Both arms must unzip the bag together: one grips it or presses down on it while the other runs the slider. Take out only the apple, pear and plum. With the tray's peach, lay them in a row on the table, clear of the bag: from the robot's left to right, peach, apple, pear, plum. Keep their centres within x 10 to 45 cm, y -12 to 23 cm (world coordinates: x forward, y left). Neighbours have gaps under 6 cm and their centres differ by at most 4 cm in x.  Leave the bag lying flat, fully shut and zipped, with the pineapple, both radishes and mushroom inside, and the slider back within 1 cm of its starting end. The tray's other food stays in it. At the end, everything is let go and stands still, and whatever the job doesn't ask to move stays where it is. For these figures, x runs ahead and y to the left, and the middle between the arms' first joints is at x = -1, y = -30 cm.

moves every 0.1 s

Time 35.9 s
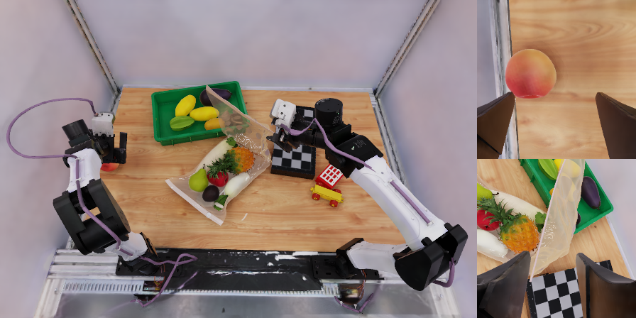C560 R521662372421535551535457584046 L391712381495575566599511495086

L540505486488532504500
L543506485488531504500
L544507483488531503500
L544507482488530503500
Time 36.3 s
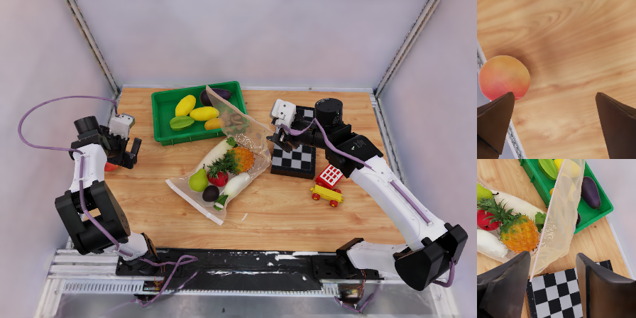C560 R521662372421535551535457584046 L403712379508581557593514467086

L544506481488530503500
L548508479488530503500
L550508477489529503500
L538507481491522502500
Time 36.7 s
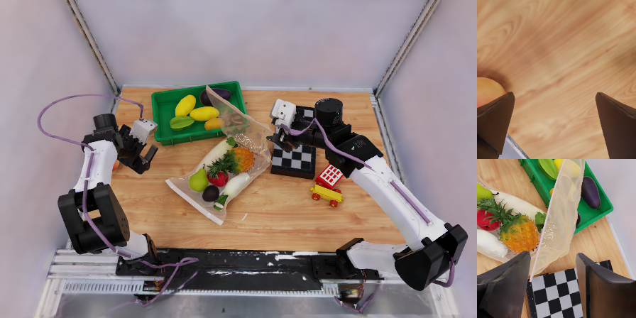C560 R521662372421535551535457584046 L417712376519586547580513442086

L536508480491521502500
L537510479490521503500
L533510480490518503500
L537511479490519503500
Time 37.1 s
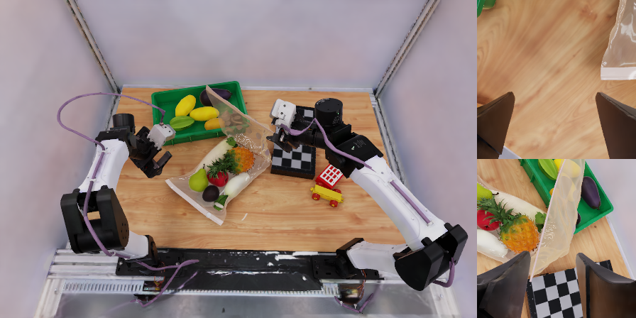C560 R521662372421535551535457584046 L429713372527589538568511427086

L534511478490518504500
L531511479491516504500
L535512478491515504500
L535513477491513504500
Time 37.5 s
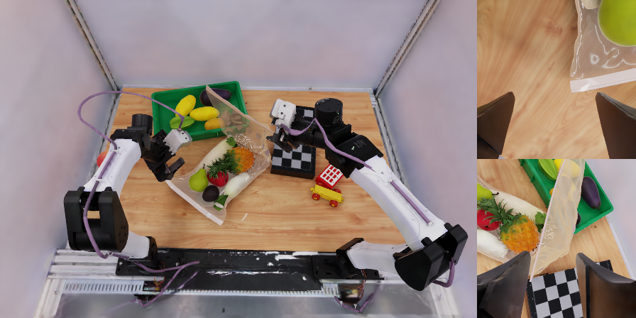C560 R521662372421535551535457584046 L440714369531591530555509417086

L537514476491512505500
L528514477491508504500
L522515478491505504500
L516516480491503504500
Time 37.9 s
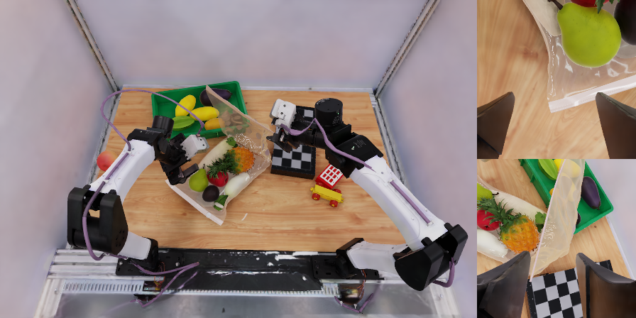C560 R521662372421535551535457584046 L451714366532591524544508411086

L515517480491503504500
L514517481491504504500
L510517482492503504500
L507518484492502505500
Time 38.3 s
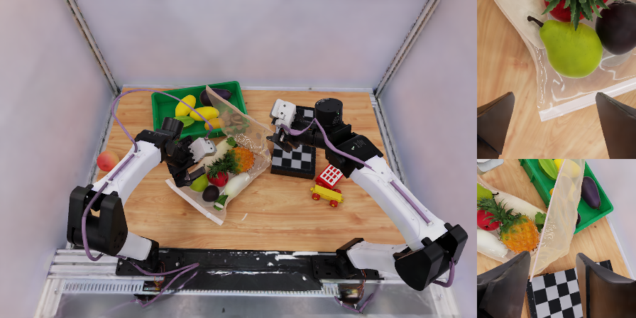C560 R521662372421535551535457584046 L457714364533592522540507409086

L505518485492501505500
L504518486492501505500
L504519487492501505500
L504519487492501505500
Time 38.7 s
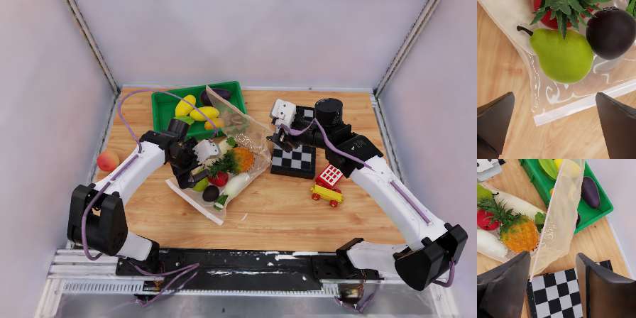C560 R521662372421535551535457584046 L460715363533592520538506408086

L502518488492501504500
L499516490493500504500
L497515491493500504500
L497515491494500504500
L496515491494500504500
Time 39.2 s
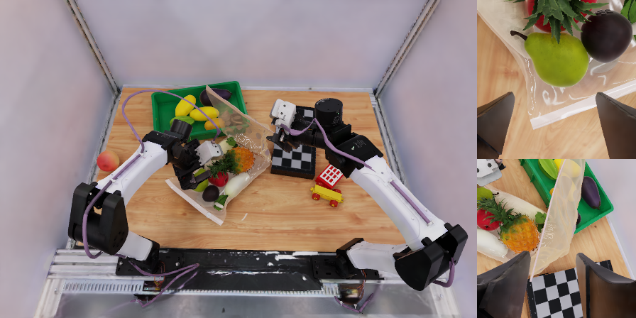C560 R521662372421535551535457584046 L461716362533593519538505407086

L496514491494500504500
L496513492494500504500
L496511492495500503500
L497507493496500502500
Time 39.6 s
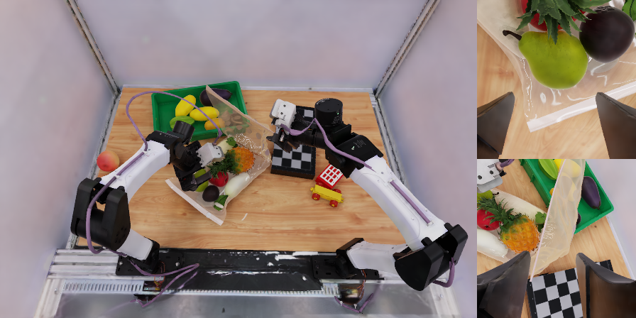C560 R521662372421535551535457584046 L460719361530594515537503407086

L498504494
L499501497
hold
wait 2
L503510502501502500500
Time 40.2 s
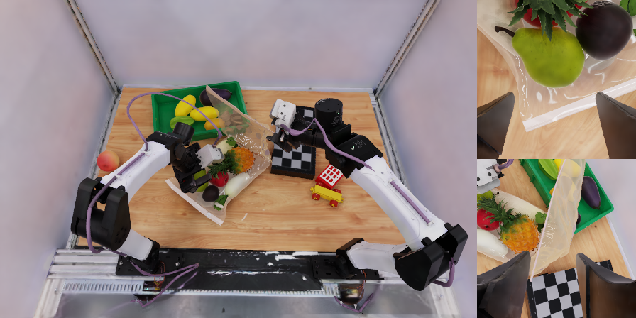C560 R521662372421535551535457584046 L460719360529595514537502407086

L506519504501503500500
L508525505501504500500
L507517509502504499500
L507512512504503498500
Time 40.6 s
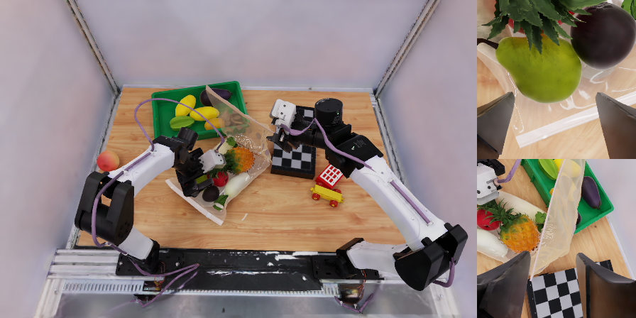C560 R521662372421535551535457584046 L461726359529595510536499407086

L507511510504502498500
L507512510504503498500
L507509509503503498500
L507508508503502499500
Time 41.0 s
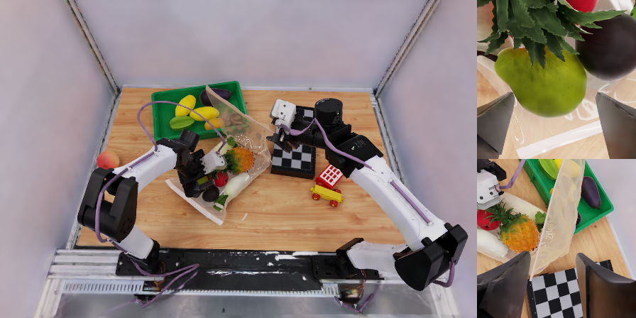C560 R521662372421535551535457584046 L462730360529595511535500406086

L507507507503502499500
L507508507503502498500
L506508507503501499500
L505507507
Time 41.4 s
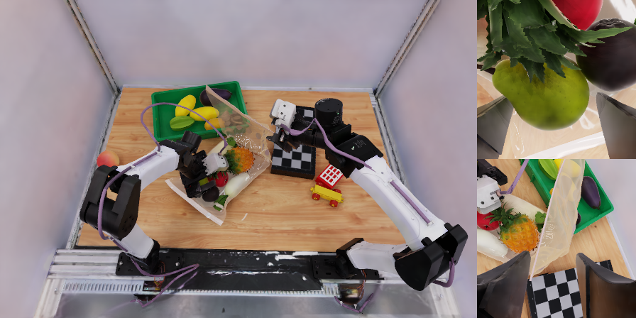C560 R521662372421535551535457584046 L463732361529595511534501406086

L504505506
L503503505
L502501504
L502501504
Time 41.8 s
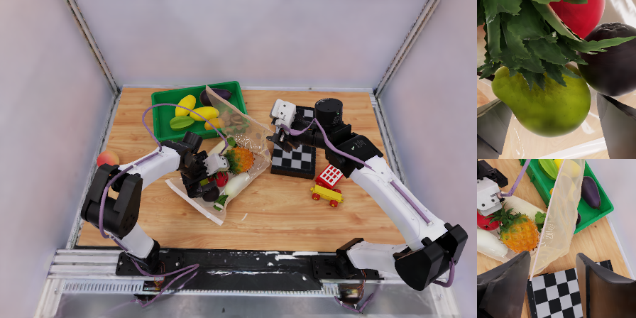C560 R521662372421535551535457584046 L464733361529595512534501406086

L501500504501500499460
L502500504501501499460
L501500503501501499468
L501499502501501499473
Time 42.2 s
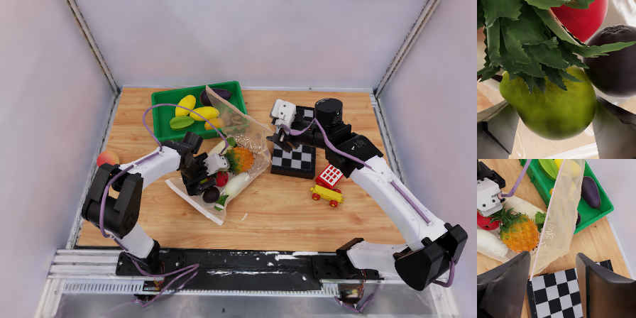C560 R521662372421535551535457584046 L464733362529595512534501406069

L501499502501501499473
L501499501501501499473
hold
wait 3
L499484498
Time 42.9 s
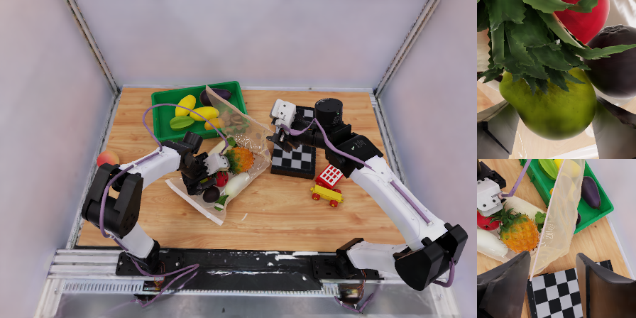C560 R521662372421535551535457584046 L464733362530595513534502406069

L498470497
L492448500500494499490
L487428505501487499490
L475437514501482499490
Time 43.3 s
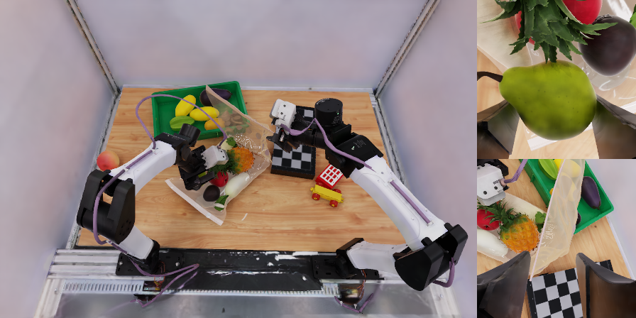C560 R521662372421535551535457584046 L463721364530594516537504407069

L464457515499479500490
L457479513495479501490
L456492514495479501490
L459495520496481501490
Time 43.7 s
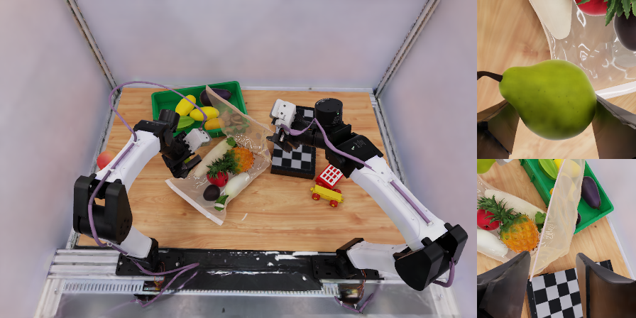C560 R521662372421535551535457584046 L450714369527594521554503416069

L460497525498481500490
L471496520499485500490
L471496521500485500490
L470496523500484500490
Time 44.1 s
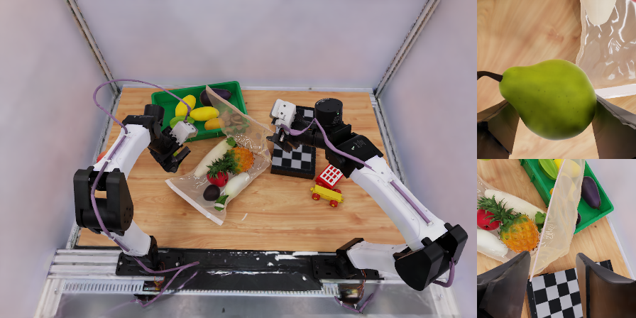C560 R521662372421535551535457584046 L440715375524594522565501424069

L464496529501481500490
L465508528501479500490
L470518525501480500490
L478518520501484501490
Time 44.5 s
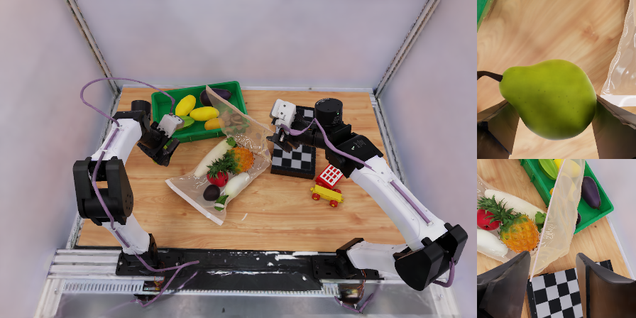C560 R521662372421535551535457584046 L431719381521594526577500436069

L485523515501487501490
L490525508501489502490
L493526504501491502490
L493523504501492502490
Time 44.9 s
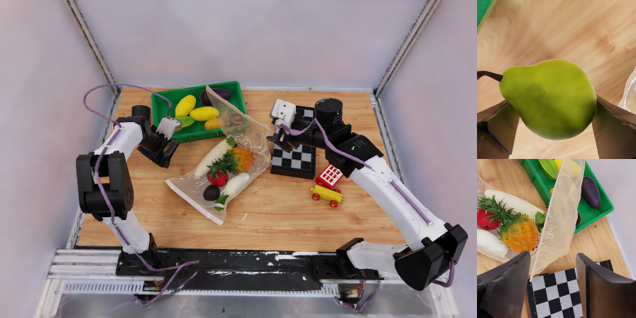C560 R521662372421535551535457584046 L430726382520594527581500441069

L493518507501493502490
L494514507501493502490
L494509506501494502490
L494508503500494501490
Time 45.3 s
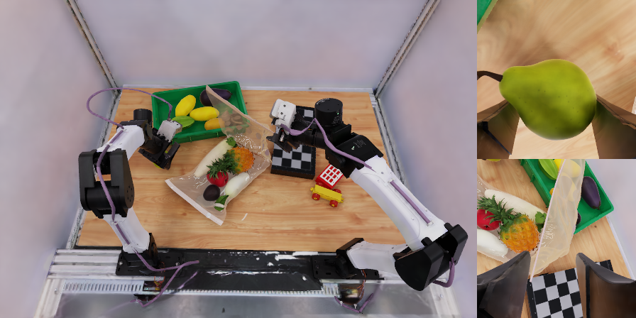C560 R521662372421535551535457584046 L429730384519594528582501443069

L494508502500495501490
L494510502500495501490
L495513500499496501490
L495511501499496501490
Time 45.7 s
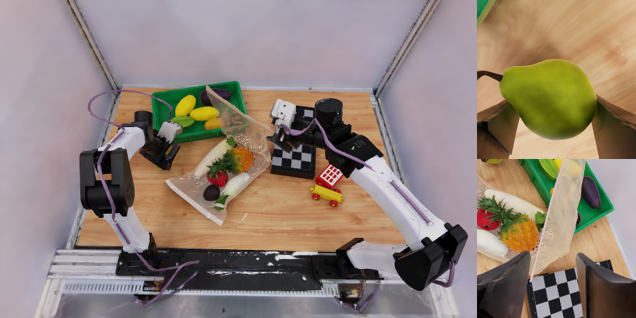C560 R521662372421535551535457584046 L429733384519594529582501443069

L494508501499496501490
L494504502500496502490
L494502501500496502490
L494502500499496501490
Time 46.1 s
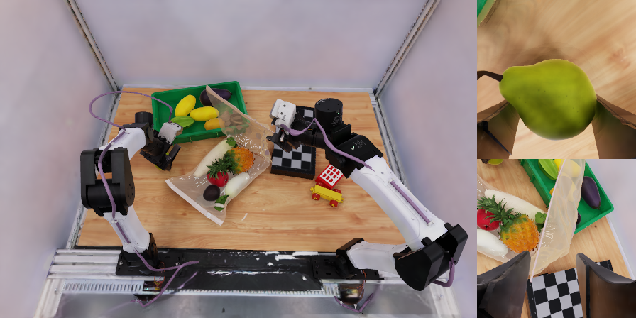C560 R521662372421535551535457584046 L429734384519594529582501443069

L494502500499496501516
L495502500499496501516
L496501500499497501515
L498501500
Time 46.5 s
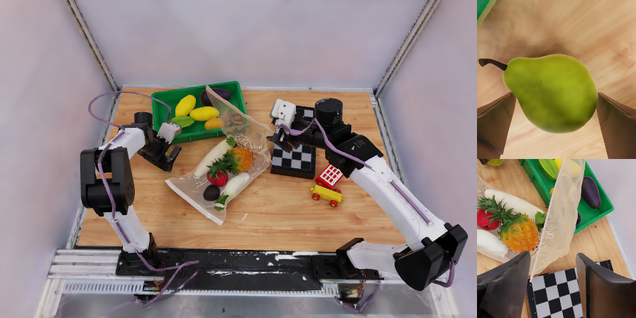C560 R521662372421535551535457584046 L428734384517594529584501446083

hold
hold
hold
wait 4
L499483499
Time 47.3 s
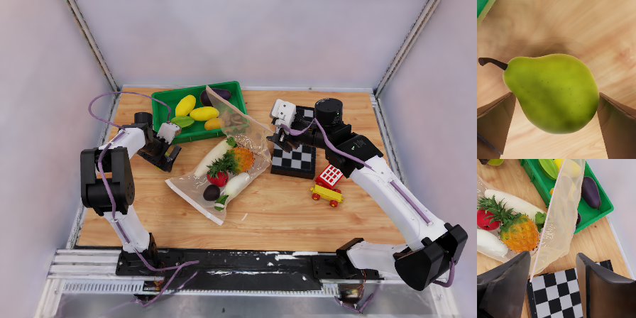C560 R521662372421535551535457584046 L428734384517594528584501446083

L498467498
L501452495501501500500
L505441493502503500500
L518445483502508500500
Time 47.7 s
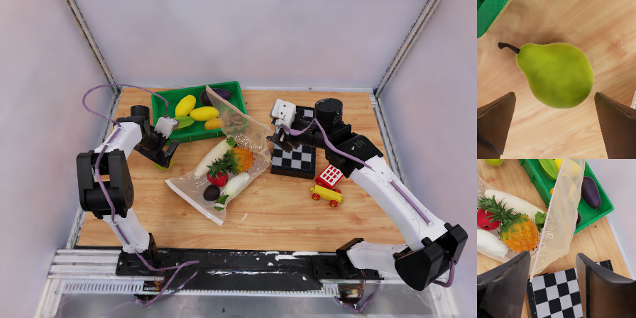C560 R521662372421535551535457584046 L427724384516594528585501447083

L529455476501512500500
L538467471499516500500
L543479468499517500500
L542486466500516500500
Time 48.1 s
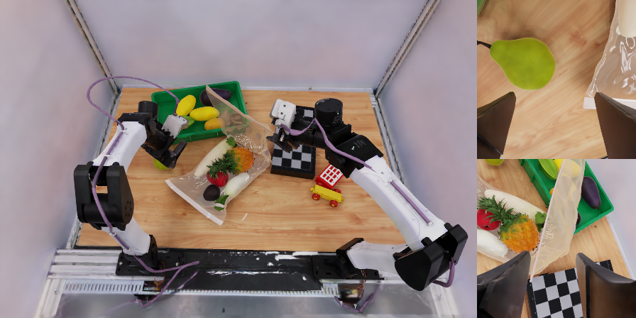C560 R521662372421535551535457584046 L438716378520594527578502437083

L540491464500514500500
L539497462499512500492
L538500464499510500492
L537503465499508500494
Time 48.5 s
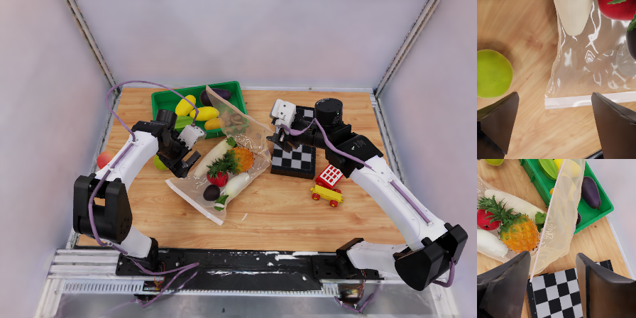C560 R521662372421535551535457584046 L450715368523595523568501427076

L525501475500505500500
L525501478502503500500
L527503479503502500500
L531505475503503500500
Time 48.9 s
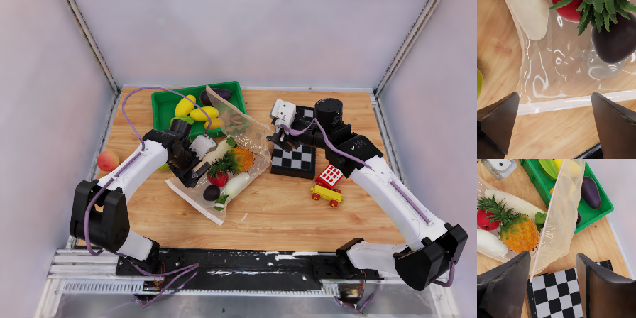C560 R521662372421535551535457584046 L459717360523595520564500423076

L527503480502503499500
L521502485503501498500
L517502489503499498500
L517503487503500499500
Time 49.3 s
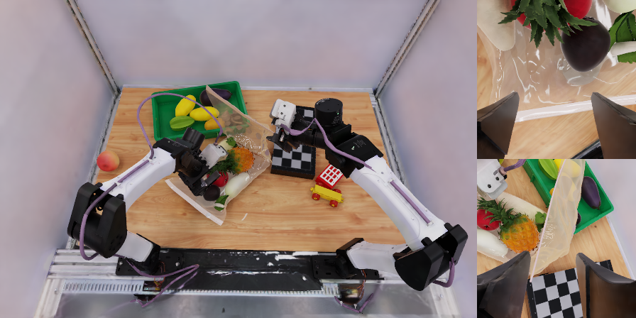C560 R521662372421535551535457584046 L465719355524595519562500421076

L518501488503501499500
L515500491503501499500
L511499493503500499500
L509499493
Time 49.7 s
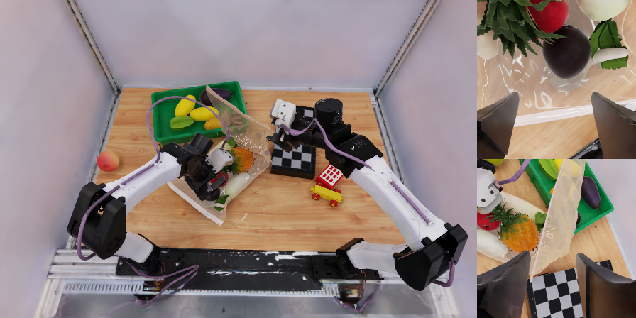C560 R521662372421535551535457584046 L470720353524595519561501421076

L509500493
L509500492
L509500493
L506499495
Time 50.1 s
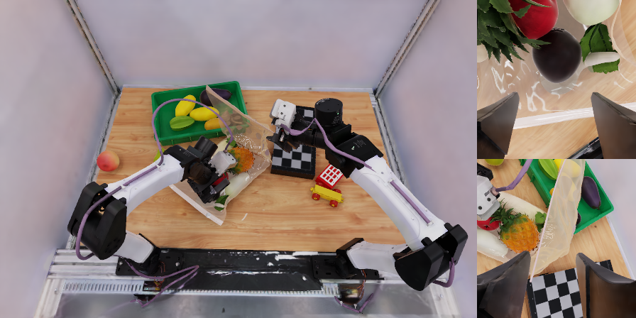C560 R521662372421535551535457584046 L472721351524595519561501421076

L504498497
L502497498
L502497497
L502497497502502499500
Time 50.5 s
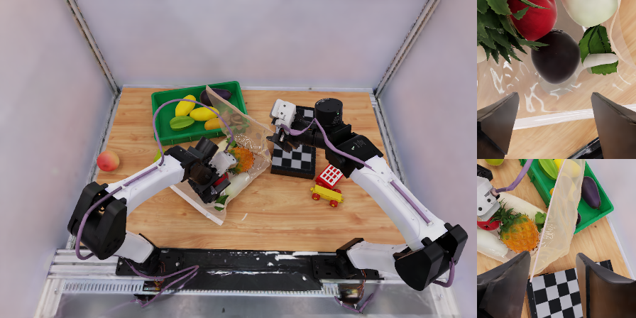C560 R521662372421535551535457584046 L472721351524595520561501421076

L502497497502502499500
L502497498
L501498499
hold
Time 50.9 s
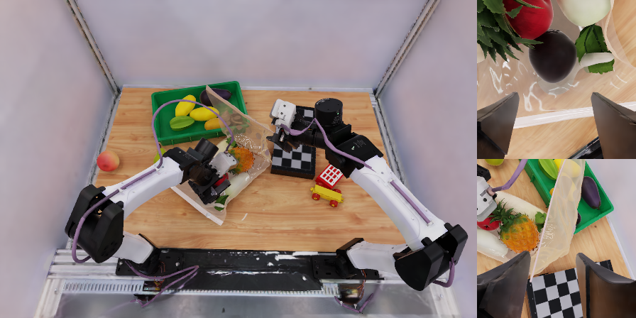C560 R521662372421535551535457584046 L473720350525595521560501420076

hold
hold
L502512503
L504521506
L505526507
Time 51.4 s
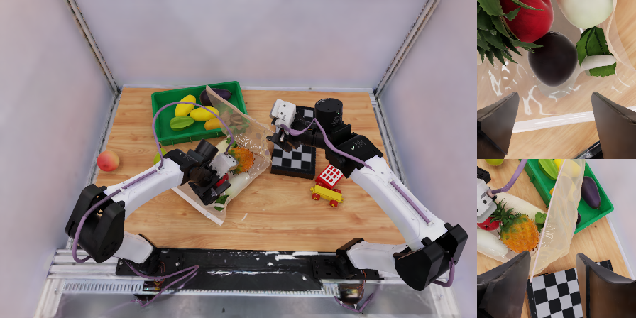C560 R521662372421535551535457584046 L473723350525594521561502420076

L505521507
L506518507
L506515508
L505516506
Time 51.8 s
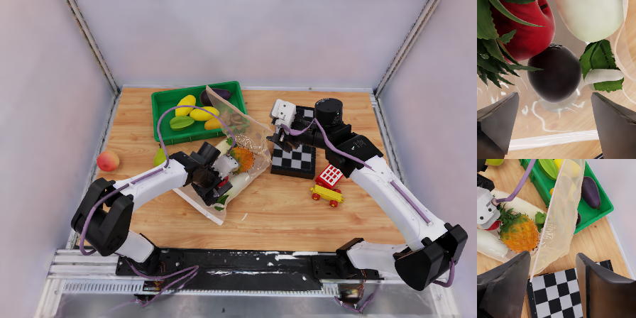C560 R521662372421535551535457584046 L474728352526594522560502420076

L504516504
L503514503
L504513504
L503513503
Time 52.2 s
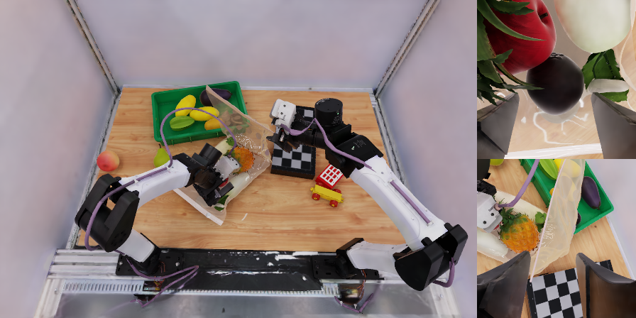C560 R521662372421535551535457584046 L475731353526594522560502420076

L503514503
L502513502
L502510501
L501507501
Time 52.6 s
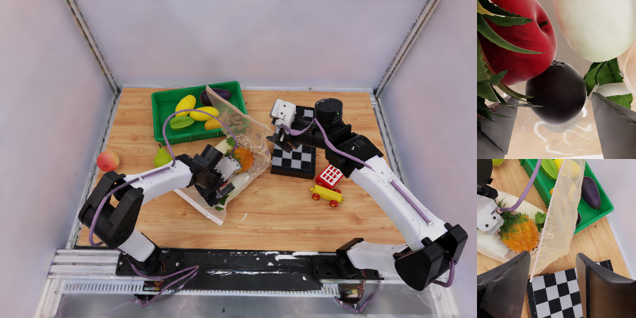C560 R521662372421535551535457584046 L476733354526594522560502420076

L500506500
L500506500
L500506499498500501460
L499505499498500501460
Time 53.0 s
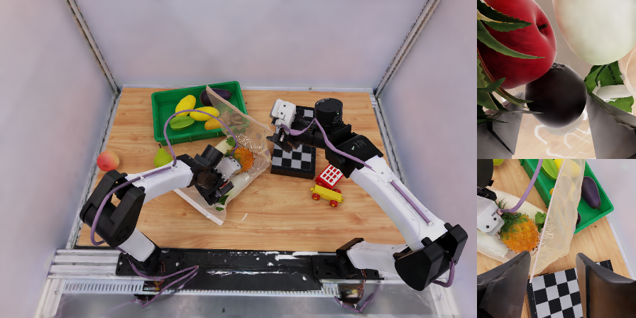C560 R521662372421535551535457584046 L476734354526594521560502420059

L499503499499500500466
L500501500499500500477
L500501499499500500477
L500501499499500500477
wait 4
L499487498
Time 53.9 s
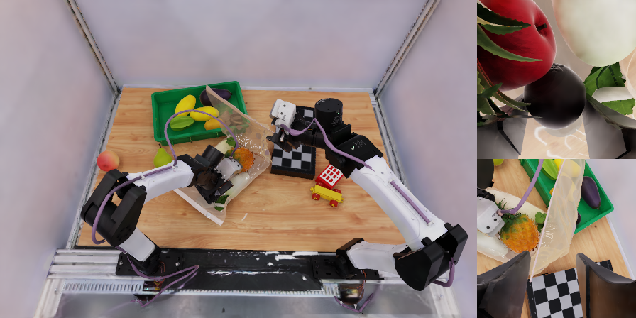C560 R521662372421535551535457584046 L476734354525594521560502420053

L497473497
L492453499500500499490
L490435502502500497490
L483436515505500495490
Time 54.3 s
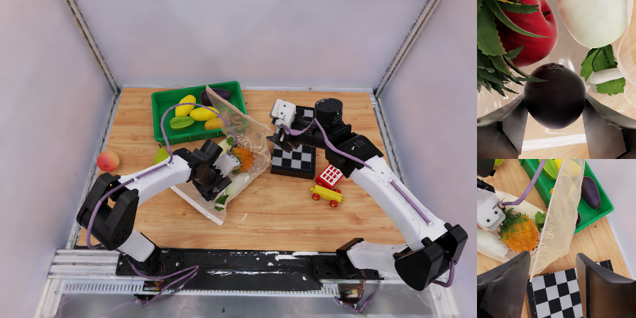C560 R521662372421535551535457584046 L474725354525595521561501421053

L476448523505500495490
L472467523503501496490
L472481525502502497490
L475486529503504496490
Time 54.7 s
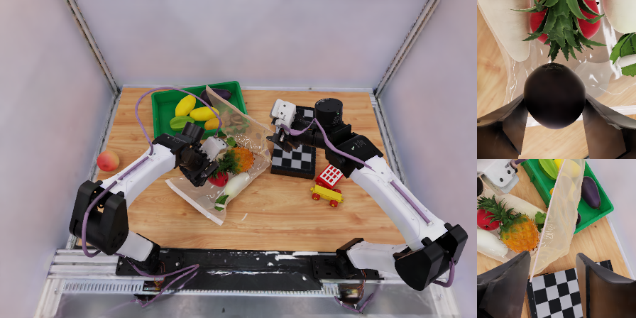C560 R521662372421535551535457584046 L465716362527593524564501424053

L477490535504504495490
L478491539505504494490
L480491541506504494490
L482489543508505493490
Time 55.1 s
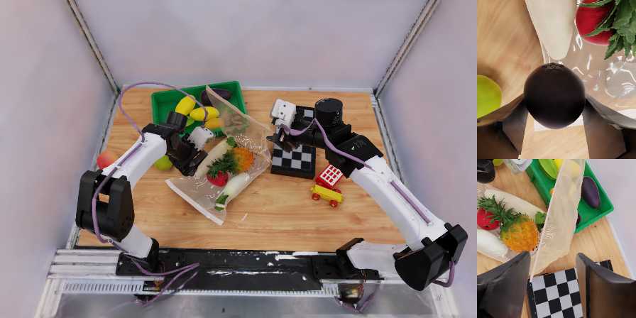C560 R521662372421535551535457584046 L456718372528593524566499425053

L484488546509504493490
L484488548510504493490
L485488549510504493490
L488501543510504493490
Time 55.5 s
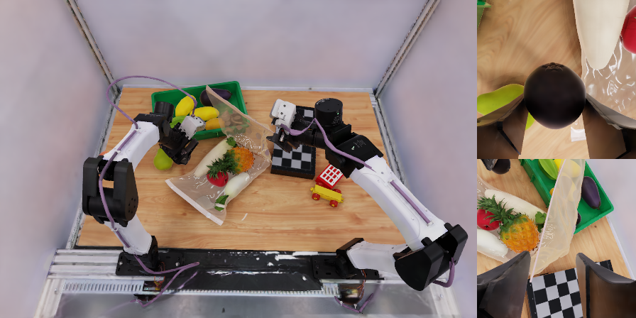C560 R521662372421535551535457584046 L449719384532591527566499425053

L492511536510504493490
L496515527509504494490
L500517519508503495490
L502517512507503496490
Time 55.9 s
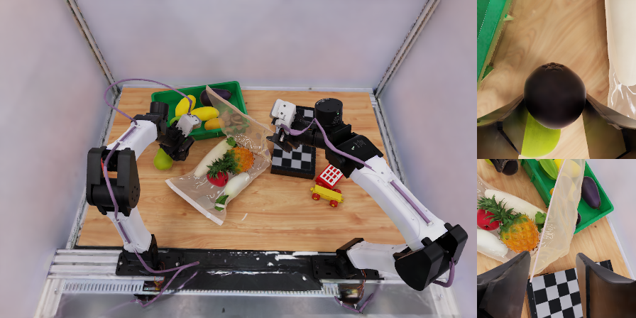C560 R521662372421535551535457584046 L447726390535589530566500425053

L503515508506502496490
L502511508506502496490
L502508509506502497490
L501505508506502497490
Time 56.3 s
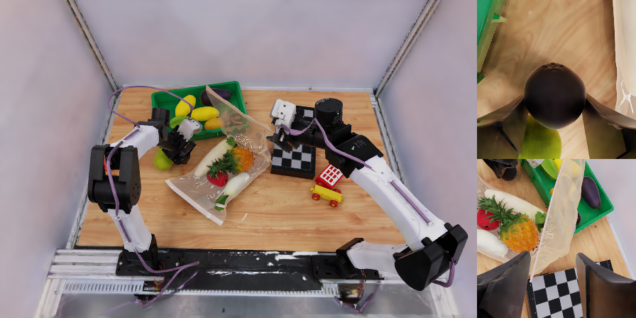C560 R521662372421535551535457584046 L447732390536588531566500424053

L501503507505502497490
L501503506504502497490
L501503506504502498490
L501504505503502498490
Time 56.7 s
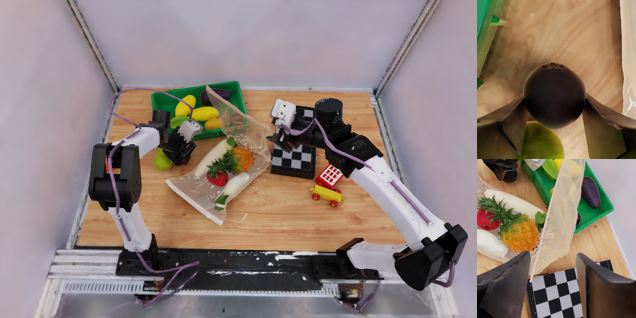C560 R521662372421535551535457584046 L447734391537587532565501424053

L501503504503502498490
L501500504503501498490
L501499503503501498490
L500499502503501498490
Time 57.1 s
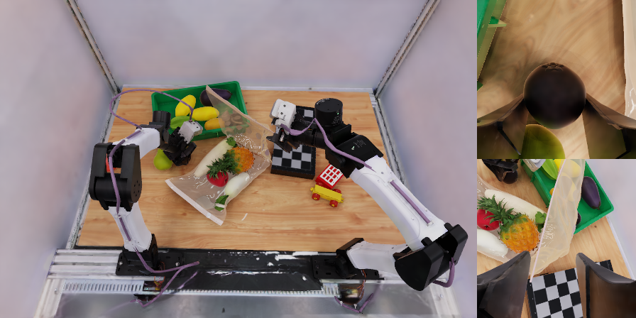C560 R521662372421535551535457584046 L448735392537587533565501424053

L500498502503501498490
L500498502503501498514
L500499502502502499512
L500498502502502500511
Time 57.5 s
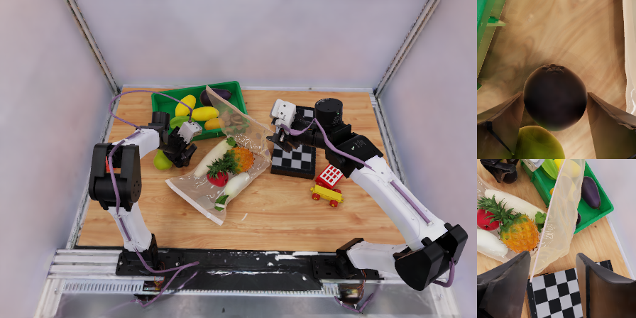C560 R521662372421535551535457584046 L447736392538586533565501424065

L500496503
L501496502
L501496502
L501496502
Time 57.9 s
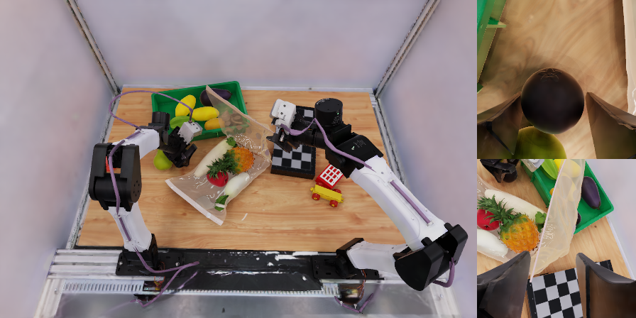C560 R521662372421535551535457584046 L447736392538586534564501423065

L501496502
L501497502
L500497502
L500497502
L500497501
L500497501
L500498501
